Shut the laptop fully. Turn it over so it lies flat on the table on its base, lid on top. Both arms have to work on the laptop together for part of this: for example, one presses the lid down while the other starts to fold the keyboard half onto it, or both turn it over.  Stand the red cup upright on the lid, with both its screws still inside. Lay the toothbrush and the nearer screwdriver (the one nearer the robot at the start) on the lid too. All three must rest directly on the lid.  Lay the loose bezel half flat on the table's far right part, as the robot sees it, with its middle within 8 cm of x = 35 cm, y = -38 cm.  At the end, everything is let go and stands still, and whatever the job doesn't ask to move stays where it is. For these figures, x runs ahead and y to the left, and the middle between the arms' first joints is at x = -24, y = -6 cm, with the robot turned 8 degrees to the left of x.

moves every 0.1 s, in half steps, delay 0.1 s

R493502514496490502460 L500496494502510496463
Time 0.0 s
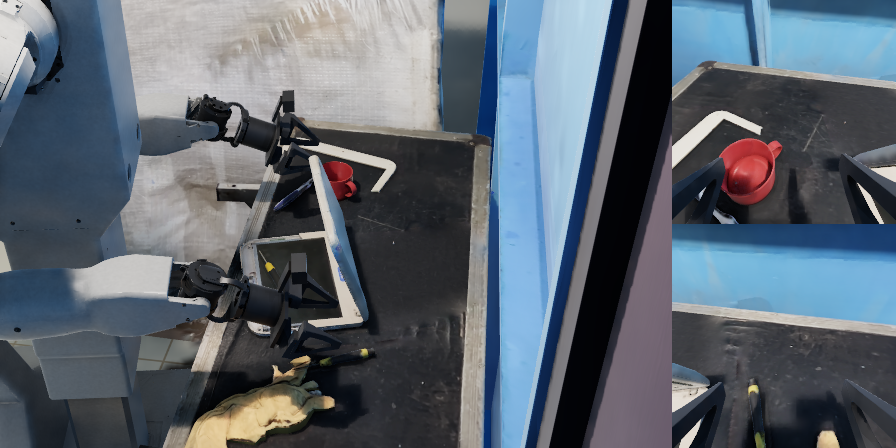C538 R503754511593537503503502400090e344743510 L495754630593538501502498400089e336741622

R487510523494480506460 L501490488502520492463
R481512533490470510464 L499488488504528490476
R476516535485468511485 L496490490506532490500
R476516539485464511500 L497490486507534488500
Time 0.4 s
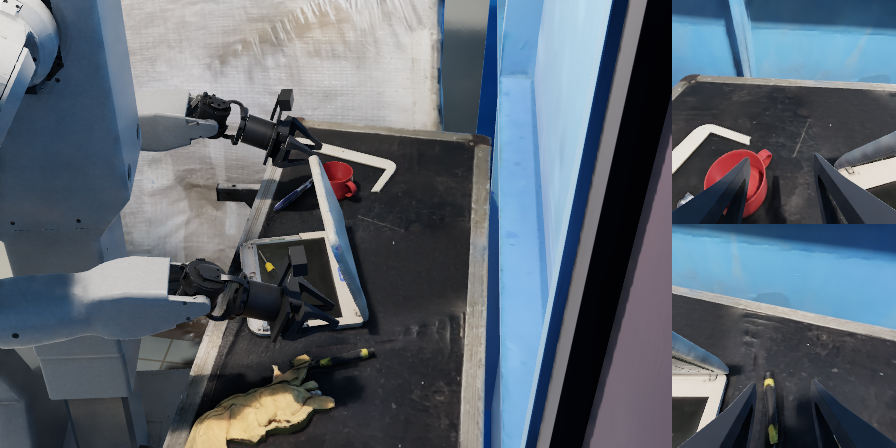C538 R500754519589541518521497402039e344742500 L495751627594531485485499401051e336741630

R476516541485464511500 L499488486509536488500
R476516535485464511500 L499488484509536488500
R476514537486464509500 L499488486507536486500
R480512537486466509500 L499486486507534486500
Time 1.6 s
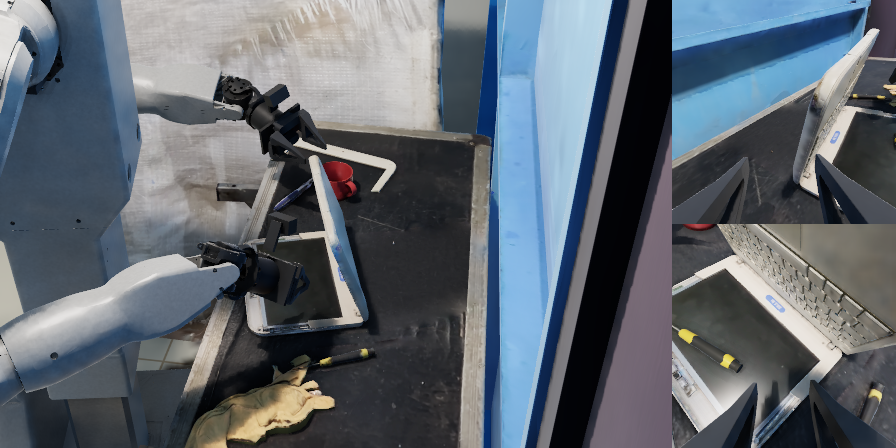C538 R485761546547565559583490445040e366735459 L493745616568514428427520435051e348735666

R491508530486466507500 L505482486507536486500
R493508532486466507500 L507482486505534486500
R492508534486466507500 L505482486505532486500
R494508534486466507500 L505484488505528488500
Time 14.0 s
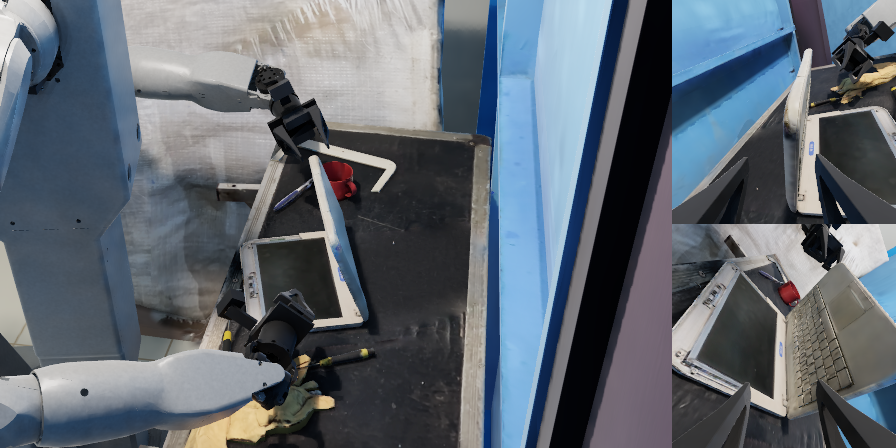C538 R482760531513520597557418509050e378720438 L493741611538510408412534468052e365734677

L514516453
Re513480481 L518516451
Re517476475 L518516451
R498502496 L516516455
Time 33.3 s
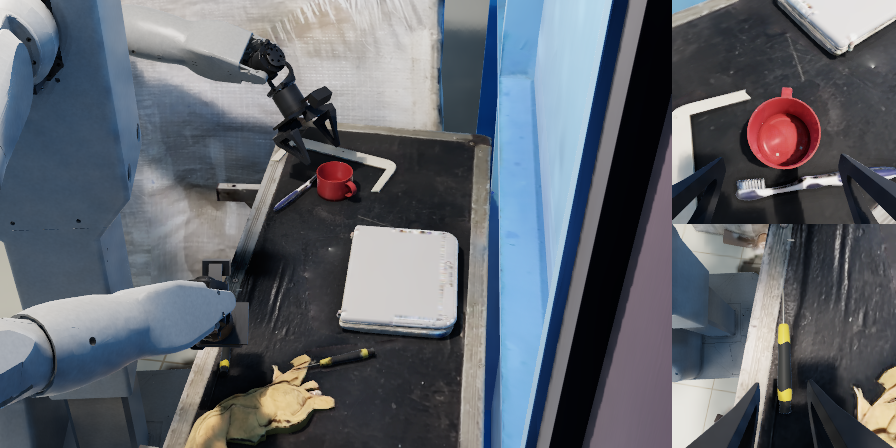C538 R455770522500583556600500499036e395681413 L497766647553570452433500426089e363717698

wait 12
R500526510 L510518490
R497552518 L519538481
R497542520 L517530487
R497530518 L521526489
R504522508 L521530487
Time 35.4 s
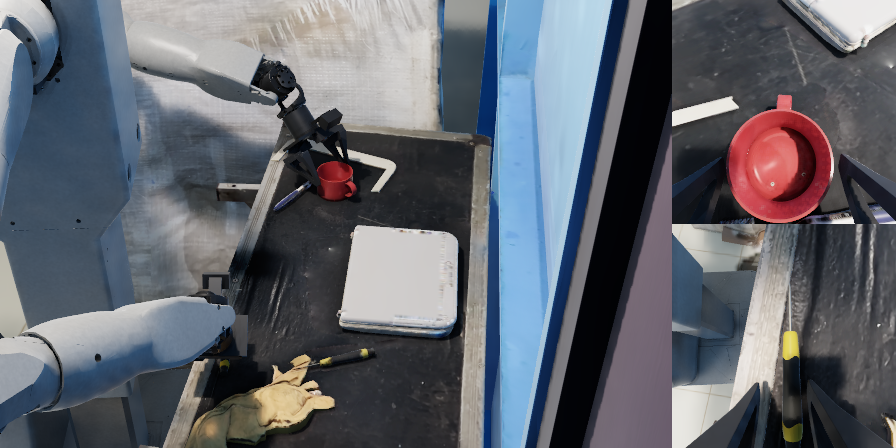C538 R454780526500583556600500500036e395690416 L502776642552570451432499426089e369722694

R502508500 L510518492
R502508504 L508516490
R502508504 L508514492
R504506502 L506510496
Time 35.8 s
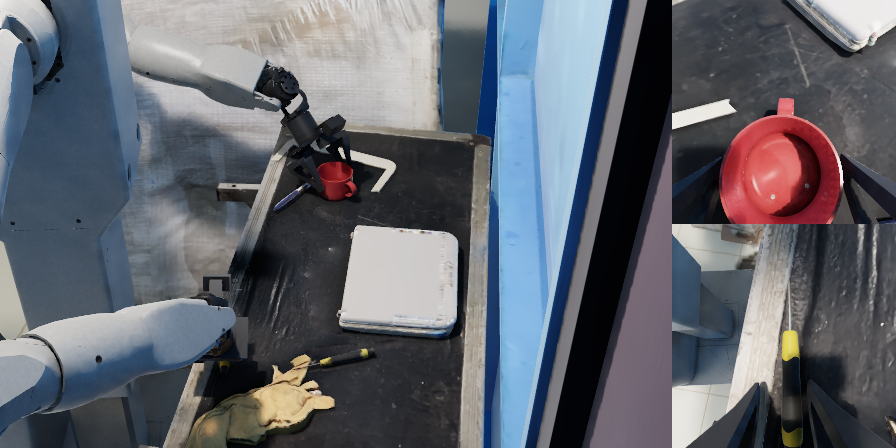C538 R454782526500583556600500499036e395691417 L504778640552570451432500426089e370724692

R502508502 L502506498
R502512502
R502510504
R502504504
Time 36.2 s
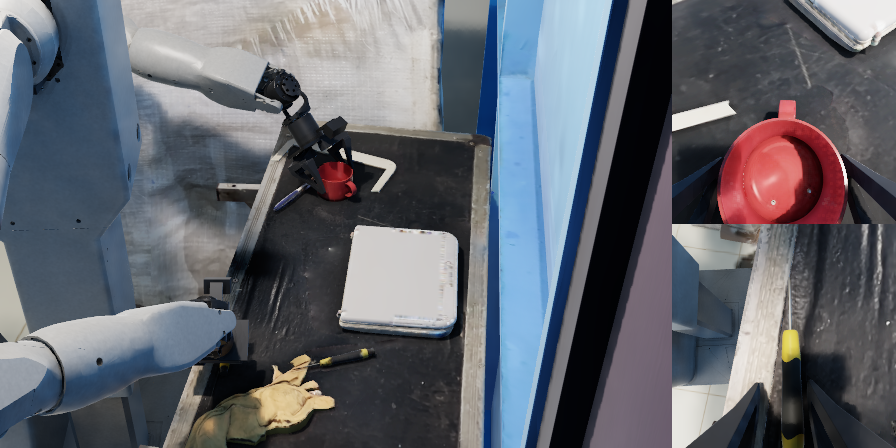C538 R454784526500583556600500500036e395692417 L504779640553570452433500426089e371725692

R502502504
hold
hold
hold
hold
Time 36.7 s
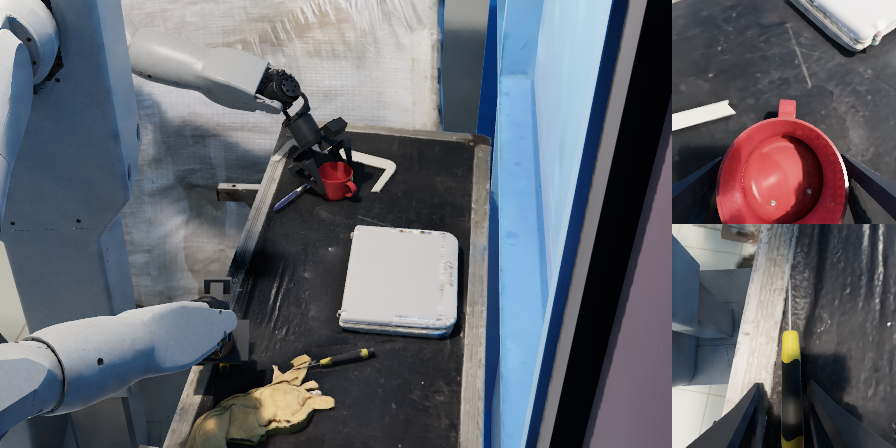C538 R454784527500583556600501500036e395692418 L504779640553570452433500426089e371725691

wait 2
R500502502500500500464 L500500500500500500473
R500504502500500500464 L500500500500500500473
R504500496500502496478 L500500500500500500484
R510500494500502496487e500496498 L500500500498500500488
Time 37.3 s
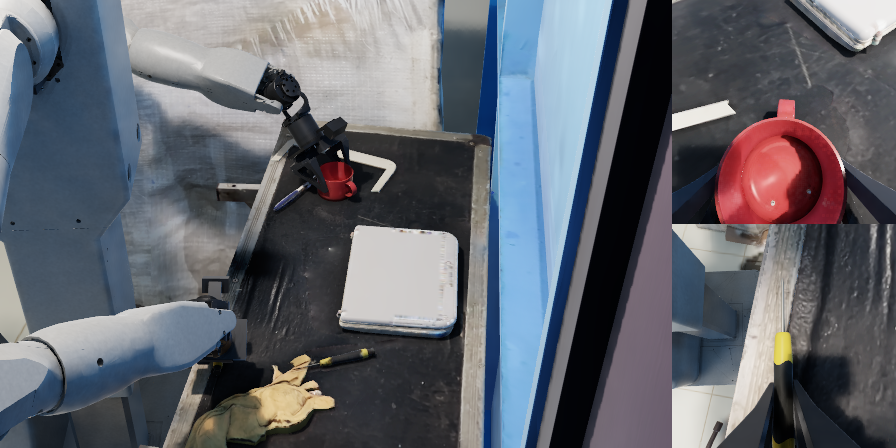C538 R453783527500583556600501500014e395692418 L504779640553570452433500426074e371725691

R502498494498500500487 L500500500500500500488
R500498494498500500487 L500500500500500500488
R502474494 L500494500
R504452494 L500490500
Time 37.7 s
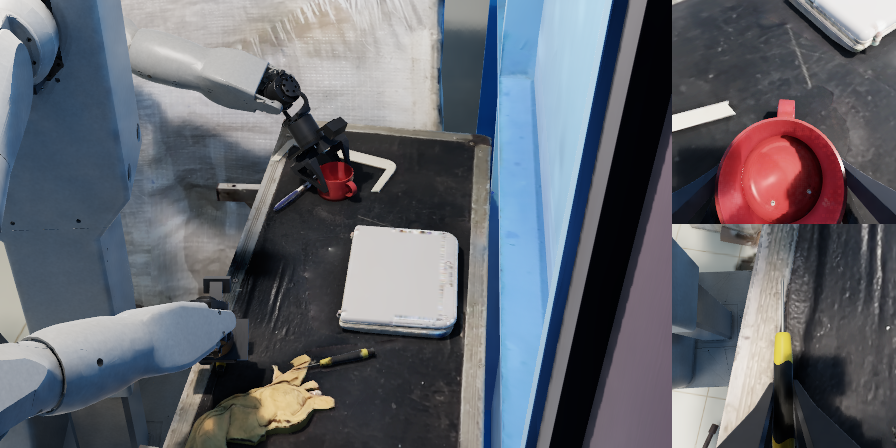C538 R454783527500583556600500500014e395691417 L504779640553570451433500426074e371725691

R508430492 L502470500
R514420491 L506450500
R510448492 L506450498
R504478492 L504464500
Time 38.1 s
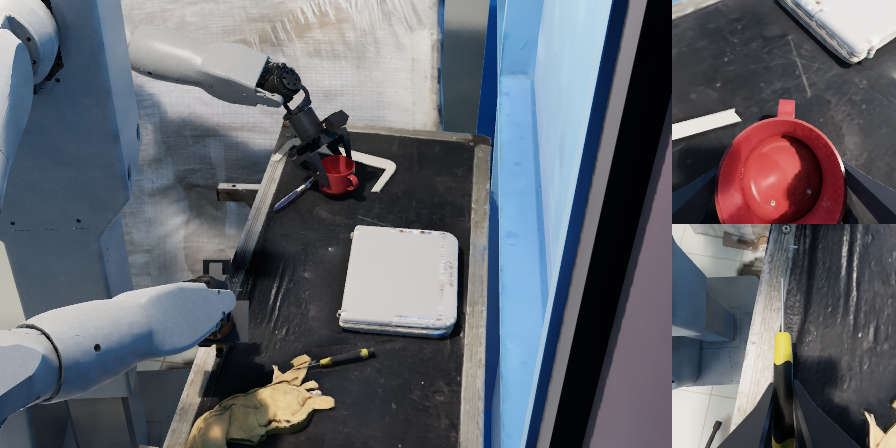C538 R455770527501583556600499500014e396686415 L505772640554569452433500426074e371724692

R500498494 L502476500
L502480500
L502478500
L504478500
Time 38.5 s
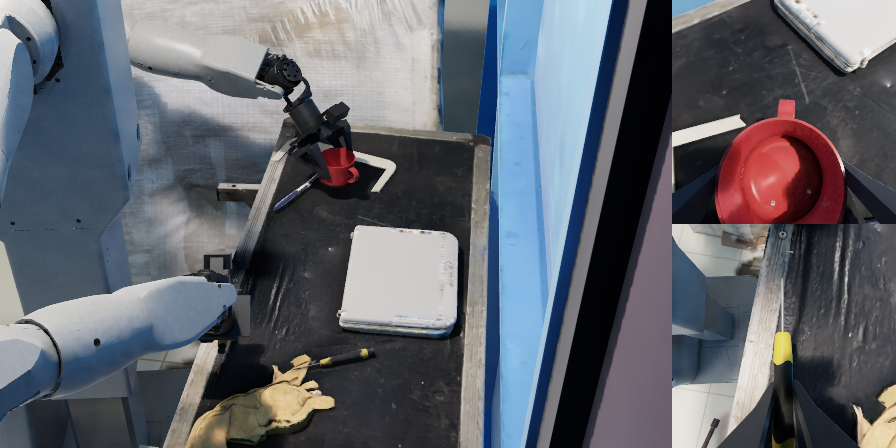C538 R455770527501583556600499500014e396684414 L505769640553570452433500426074e371723693

L504480500
L502482500
L502486500
L502490500
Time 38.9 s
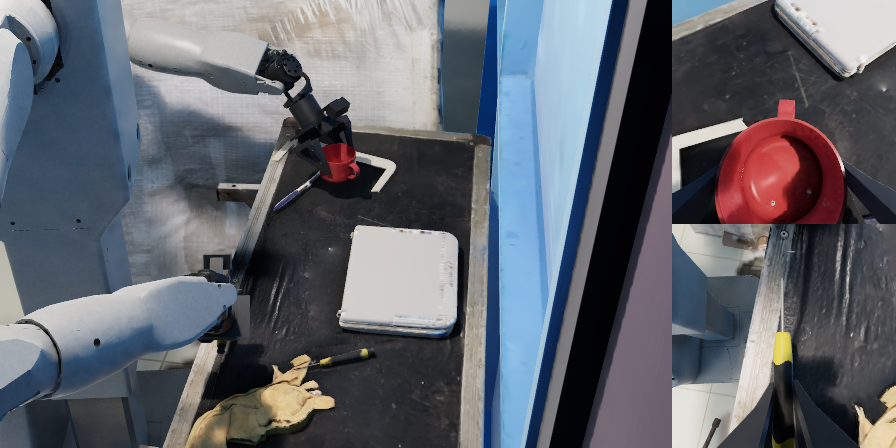C538 R455770527501583556600499500014e396684414 L506767640553570452433500426074e372723694

L500494500
L502496500
L502494500
L502494500
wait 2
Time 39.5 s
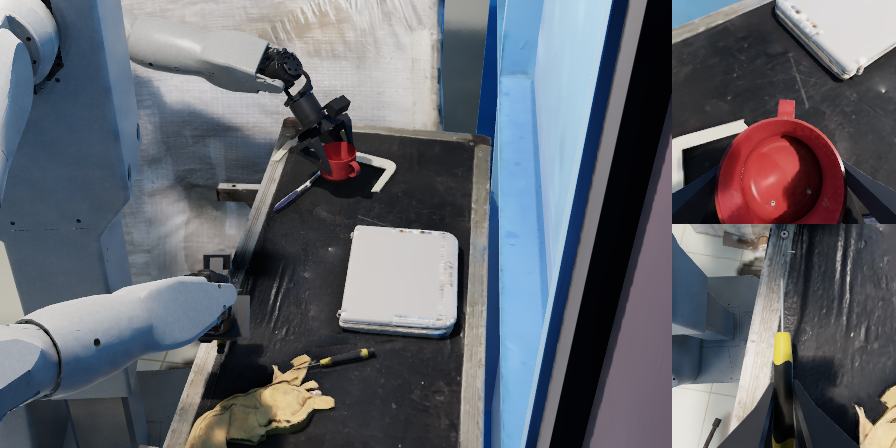C538 R455770527500583556600500500014e396684414 L506767640553570452433500426074e372723694

hold
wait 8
R526496509500506500490 L513498475500502500490
R553494518500514500490 L528494449
R555492522502512498490 L530490453500504498490
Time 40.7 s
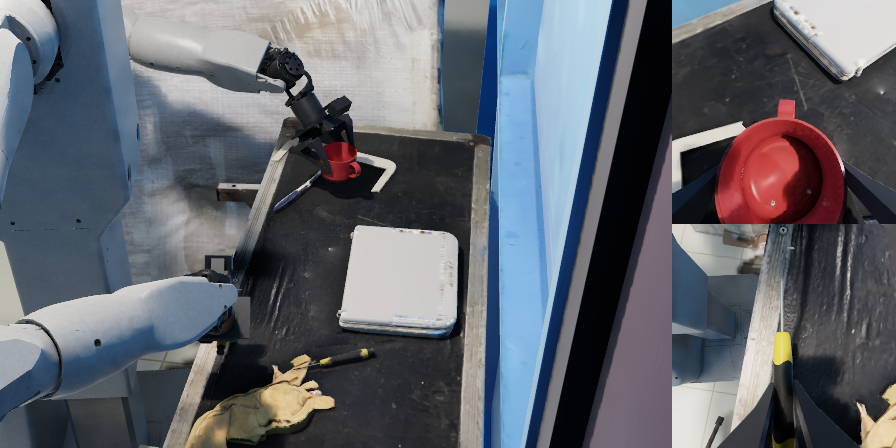C538 R458771526501584555600502496014e397686415 L507767636551571451432499427074e375724693

R559490529504512496490 L536488452
R561492525502514498490 L536494446500504498490
R573492525500518500490 L541494434
R557490525502512498490 L532490451
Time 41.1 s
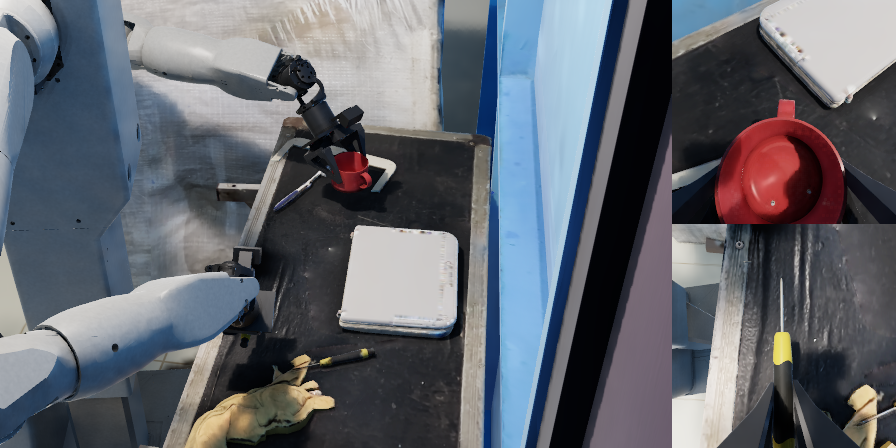C538 R469770530506584554599501486014e400694419 L513766625550570449430499429074e383727689

R555490526502512496490 L532490453500502498490e543510484
R561494525500514498490 L536496448500504498490e551510482
R573496527500518498490 L541496434
R559490529504512496490 L536488460500502498490
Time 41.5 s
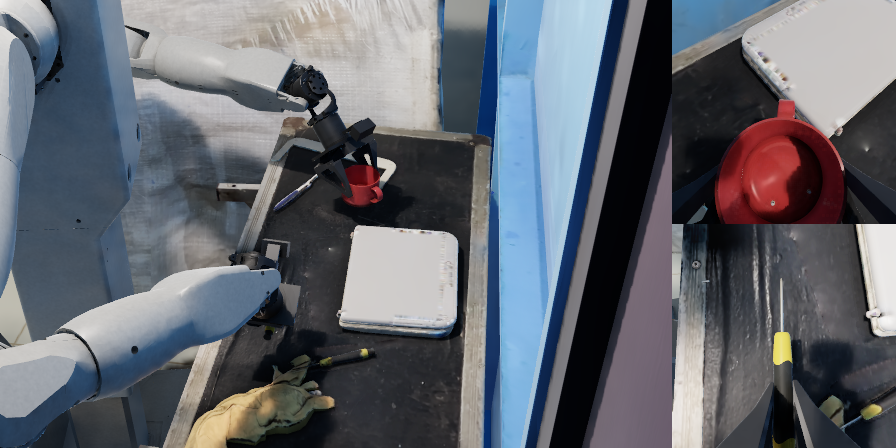C538 R480769534512584553597501477014e403702424 L519765615549570448428499431074e391730685

R553492524504512498490 L534492451
R559496523500516500490 L535500443500504500490
R577496523500518498490 L541502434
R557490529504512496490 L532492447498504498490
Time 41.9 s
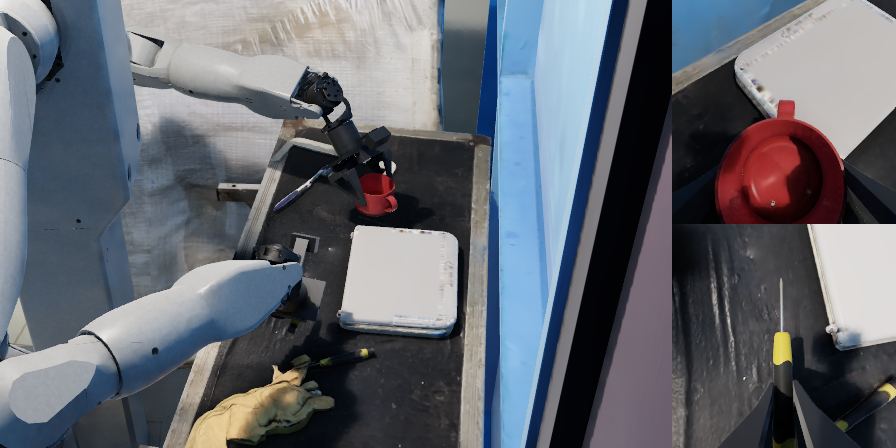C538 R491769537518584551594500467014e407709430 L525765605548571448427499432074e400733679

R553492526502512498490 L530492449e545504478
R561498523500514500490 L534498445500504498490e549502474
R575498527500518498490 L543498436
R555490528502512496490 L532492451
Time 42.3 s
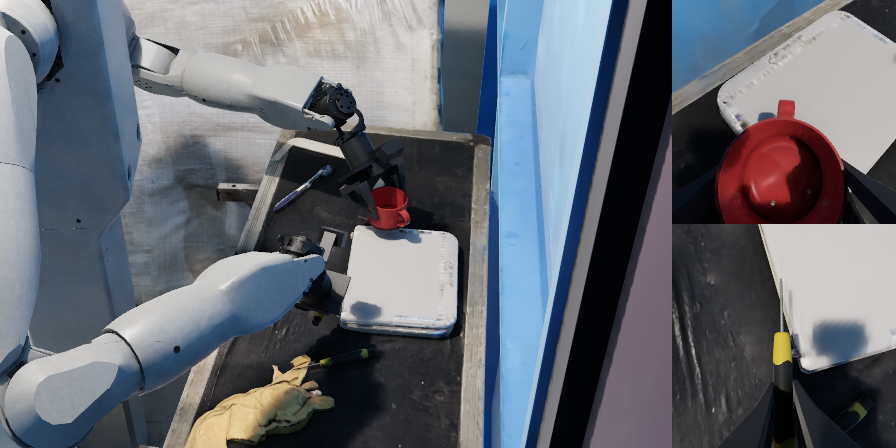C538 R502769541523584549591500458014e413716437 L531765595547570446425499434074e408734674

R553492526502512498490e535516530 L526500455500502498490
R561496527502514500490e542516536 L522514459500504500490e533500477
R583494524500518498490 L526524457e537500476
R557486523502512496490 L521508471
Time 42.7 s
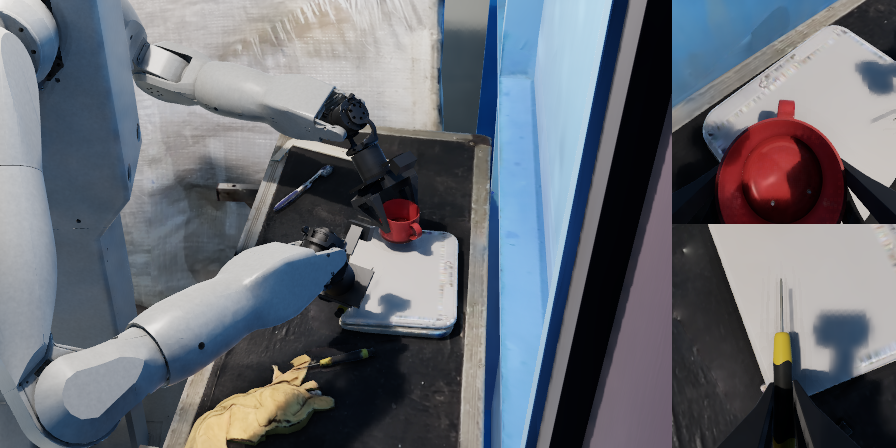C538 R514769545528584547586500449014e419720444 L534768587545571446424499435074e414735669

R549490528502512498490 L513504485
R557496529502514500490e538516540 L502512494
R575500527500518500490e560500537 L500522498
R555488524502510498490 L498518498
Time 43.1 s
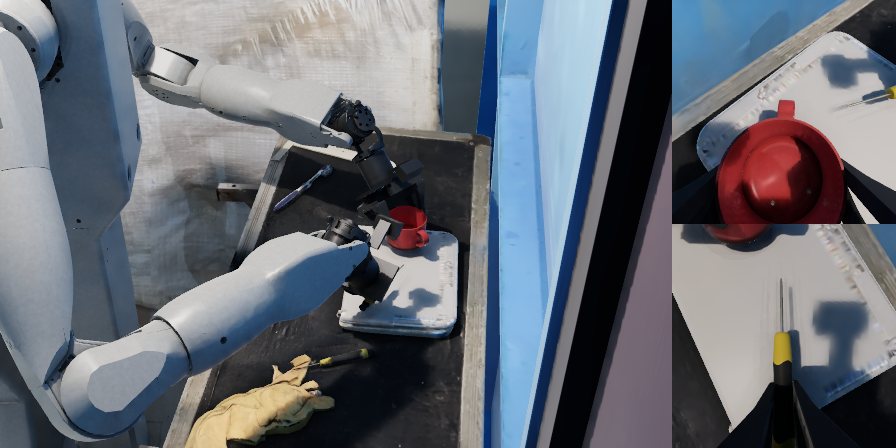C538 R523770549532584544580501441014e425724452 L537768586546570445424499435074e416736667

R551494518500508496490 L498518496
R555516516500512496490 L496520494e502498504
R535532514500510498490e523502521 L496516494500502500516e502496506
R509528518e518492505 L494512498500502502516
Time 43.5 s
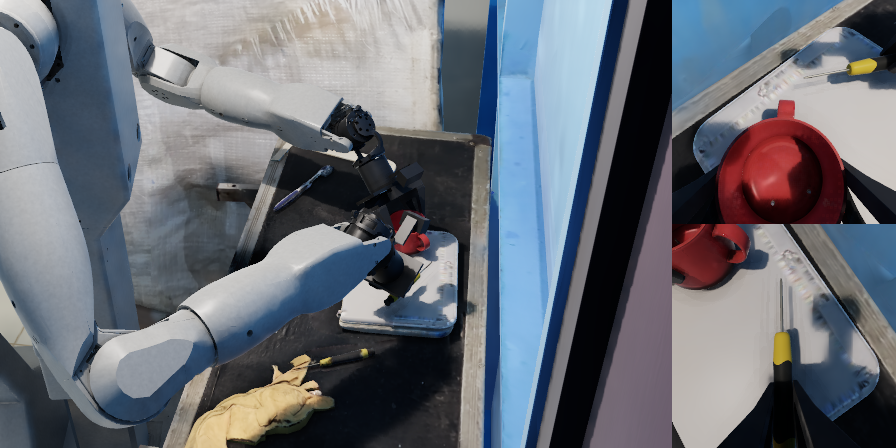C538 R533773552537583541576499435014e431724456 L535771583545570444423499436076e416736667

R500516508 L506500506500500498513
R517506489 L506500506
R514502491498502498519 L491480516
R506500498500500498519e517482487 L477456529
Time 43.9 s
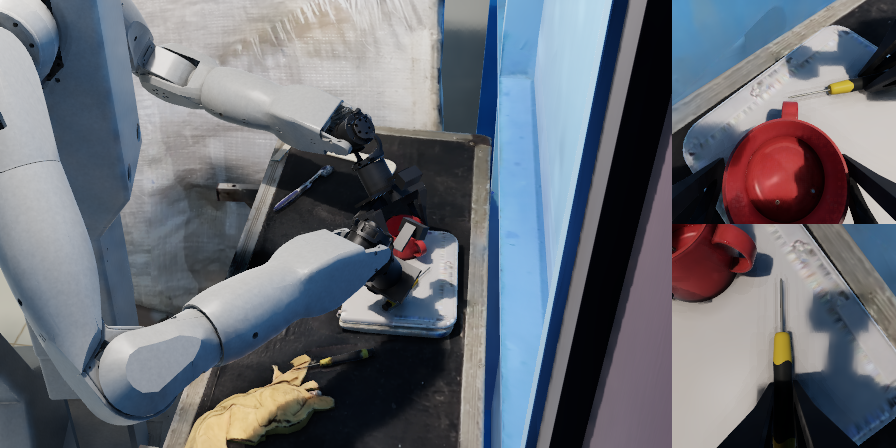C538 R531775553535583543577501436015e433723456 L536770585545569444423499436088e416735669

R506498500500500498517e519476485 L481458527e490480542
R504496498 L474474539502498500460e480478547
R506496496 L466484551502496502460
L459474560502494502473
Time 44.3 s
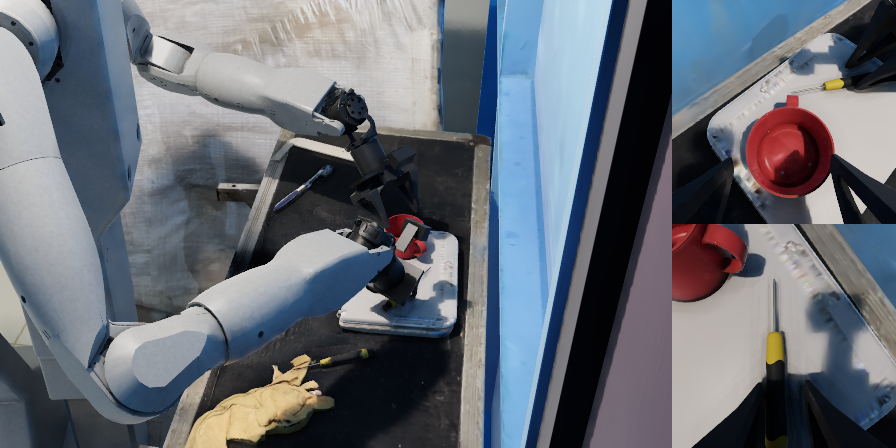C538 R533775552536583542577500436032e435720454 L532761592547569444424499435055e412732676

R496480500e515474481 L461494568502492502494
R492460496e517464471 L459514566502494502500
R494442490 L455524568500492502500e444474554
R507452484 L468522547e462476542
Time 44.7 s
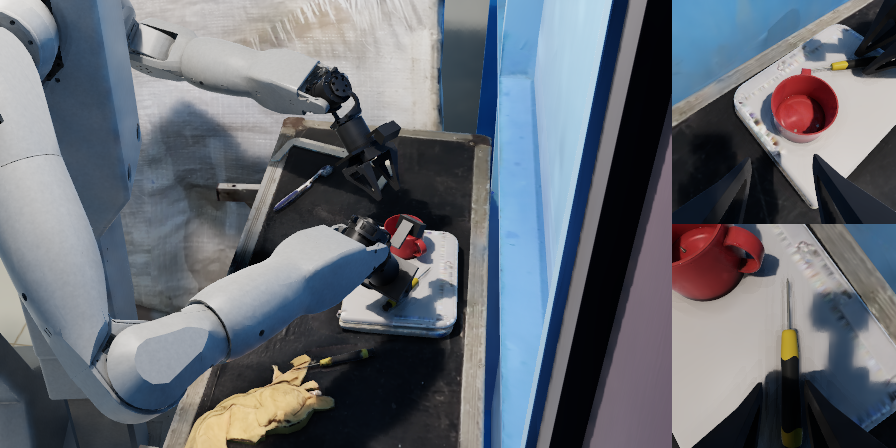C538 R530770553535583543577501436032e436718452 L526760605550569447428499431048e404728685

R489474512500500498508 L470518549502496502500
R466486541502498500508e510490496 L471510557502494500500
R451486562504498498505e510492500 L463512566500492500500
R464488546 L466524549502494502500
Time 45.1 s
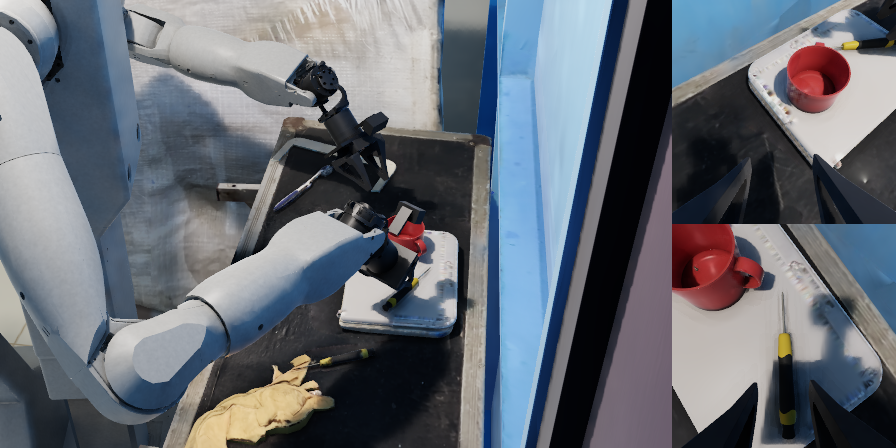C538 R525768557535583543577501436039e437716450 L521760615552569449431500428048e396724692

R482484539504498494500 L466526547502494502500
R478494549e511502513 L466516553500494502500e460466538
R461502566504498498500e513506519 L461514564500492502500e452458546
R463502556506496500500 L470518555502494502500
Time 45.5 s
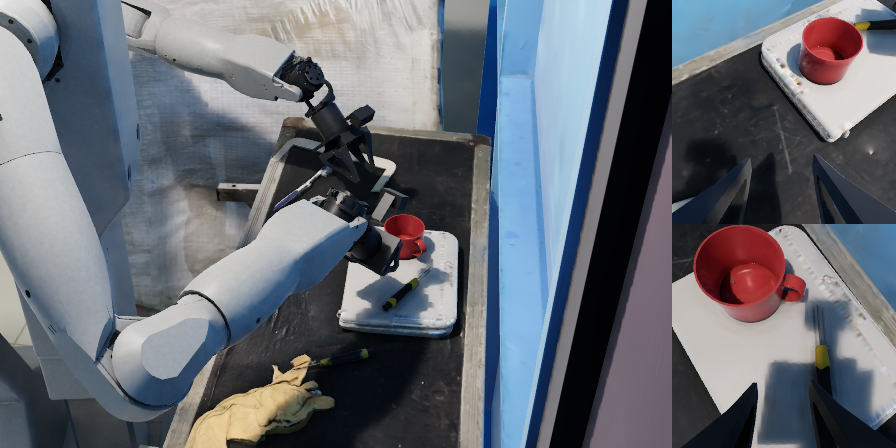C538 R520767565537582544577499436039e438717452 L515762625554569452434499425048e389719698

R474494553506498496500 L472518553502494502500
R470498553e515504517 L466518551500494502500
R459504564504500498500e519504521 L457520562500492502500
R464504552 L468520549502494502500
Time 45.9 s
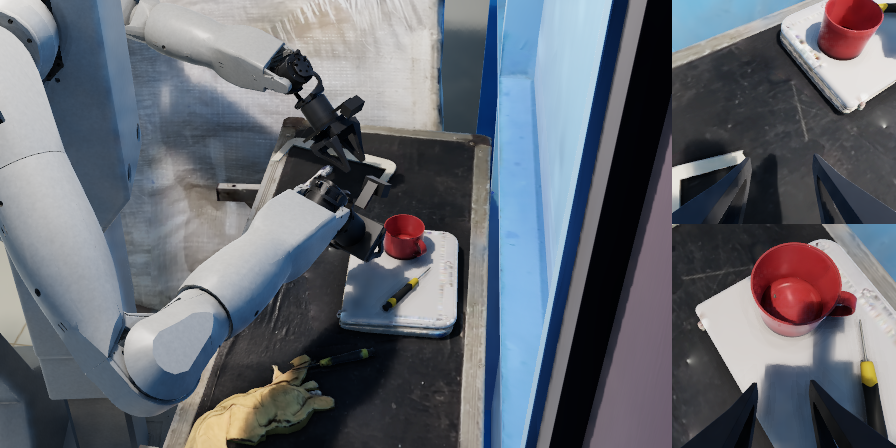C538 R514768575538580546577500436039e440719456 L511763636557569455438500421048e382713703

R478488553504498496500 L466520547502494504500
R474494555502500494500 L466516553500494502500
R459502564504498496500e519506529 L461518566500492502500
R460504554506496500500e525492515 L466522549502494504500
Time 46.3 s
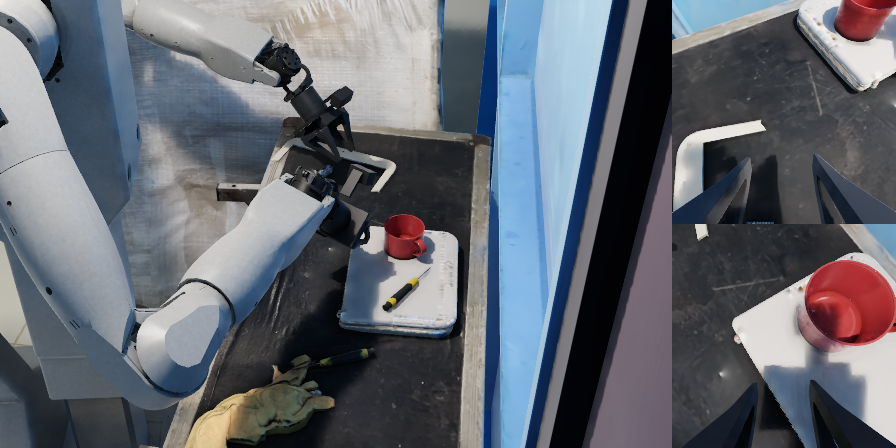C538 R510767585542577547576498436039e441721461 L507764647559569458442500419048e375707708

R464502550 L466524547500494504500
R488486550502502494500 L466518555500494502500
R471494565504500494500 L459520568500492502500
R466502555506496498500e519500525 L464522546502496504500
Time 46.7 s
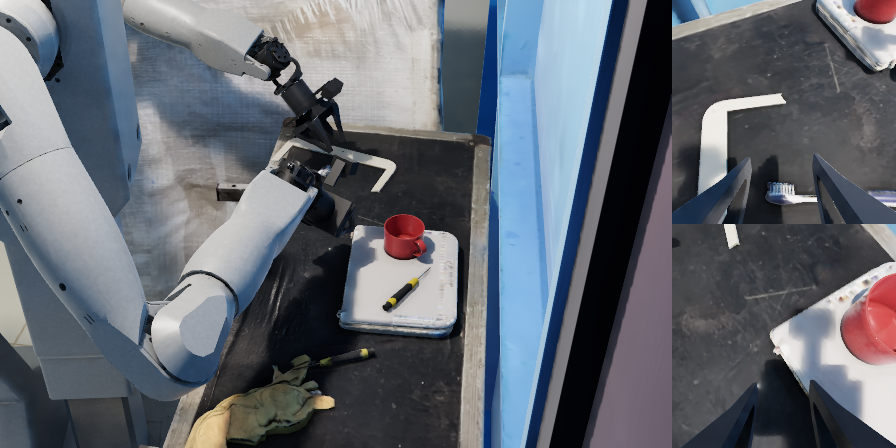C538 R505767595542576549577499436039e444722466 L502765658561569460446500416048e369701711

R458510550e521498523 L464524544502494504500
R468504547502500498500 L464518552500492502500
R479490561504502492500 L459518568500492502500
R472496555 L462526546500494504500
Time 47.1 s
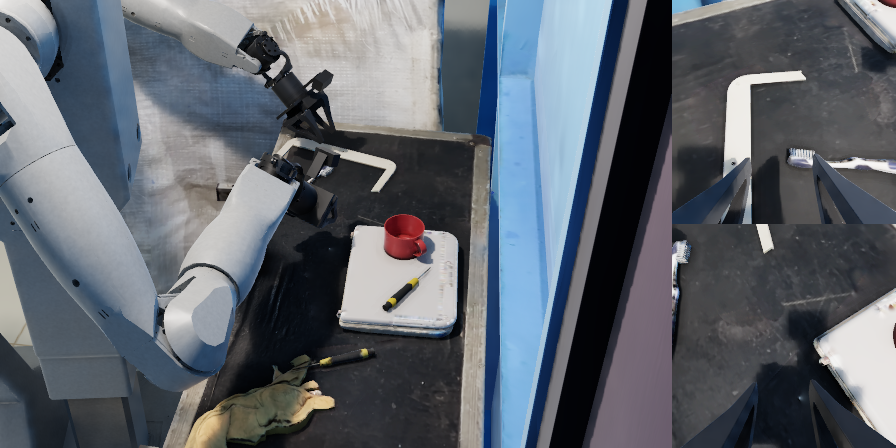C538 R498768605543574551577499437039e445724472 L497766668563568464450501413048e363695714

R462504552e513506533 L462528544500494504500
R462508552502498500500e512506537 L464520550500494502500
R461506562504498498500 L461516566500492502500
R478494549504498496500 L462526544500494504500e464500490
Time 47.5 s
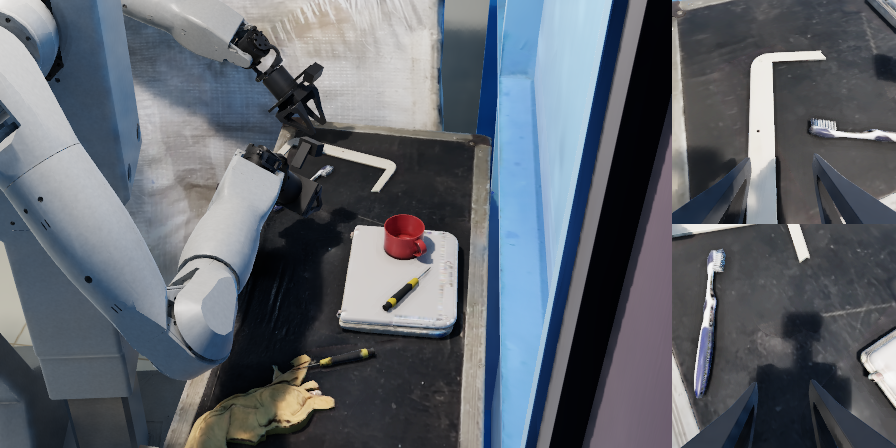C538 R490770615542573553579500438039e446727479 L493768679565568467454501411048e358691714

R470498549504498498500 L467526531500494504500e469510487
R466508547 L475516525
R466512545502500498500 L479510529
R464506546 L479514525500496502500
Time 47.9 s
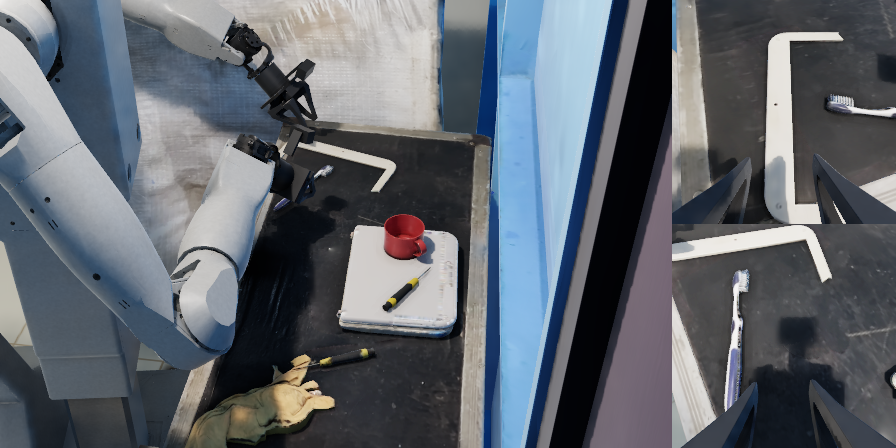C538 R486770624543571555579500438039e446730486 L489770684565569468456500410048e353691713

R479502529 L485512519e477520483
R485502521 L490508508e479526479
R487504517 L492508502
R485506515500500498500 L496504500
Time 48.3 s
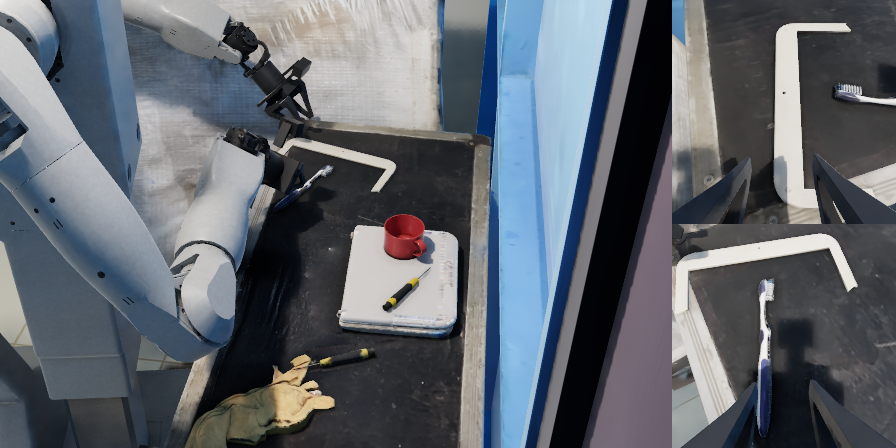C538 R482769629543570556579500439039e445732491 L487771687565569469458499409048e351693711

R485506515
R485504515 Le493520486
R489504514 Le491522484
R489504512
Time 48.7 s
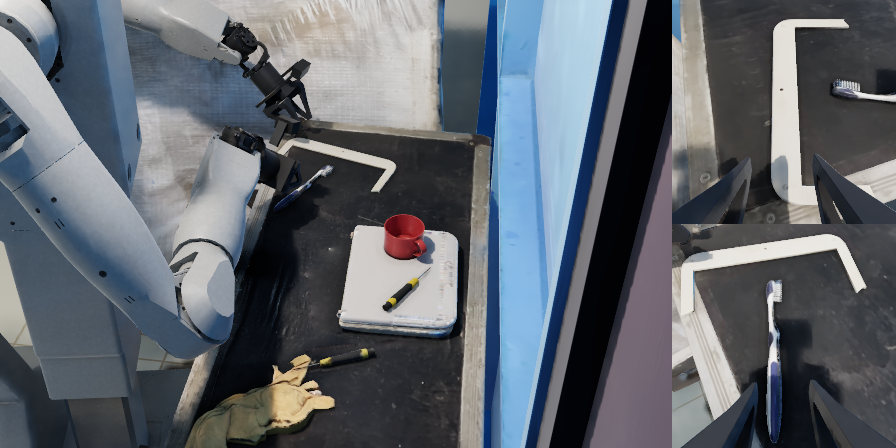C538 R480770632544570556579500439039e444733494 L487771687565569469457500410048e350694710

R490504510 L498504498
R492504506 L498504500
R496502502
R498504498 Le496510492
